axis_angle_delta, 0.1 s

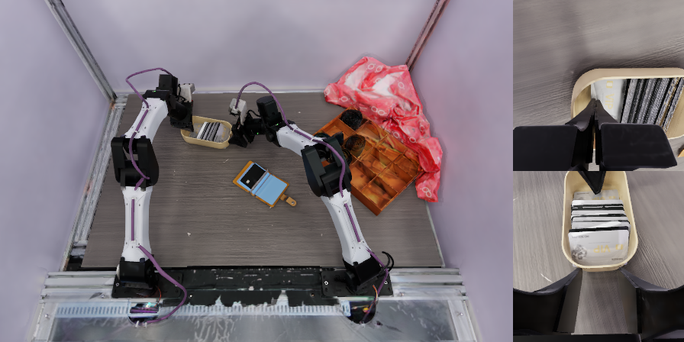R 512 68 43, 24 89 -39, 96 -27 -1, 50. L 560 228 27, 41 -26 -88, -21 -96 19, 0. Camera -158 -29 966, 49 1 -87, -1 -100 -2

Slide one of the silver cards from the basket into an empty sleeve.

right rotation: 0.94 -0.35 0.01 0.1; gripper: 5.0
left position: 0.6 -0.4 1.8; rotation: -0.51 -0.83 -0.22 2.3
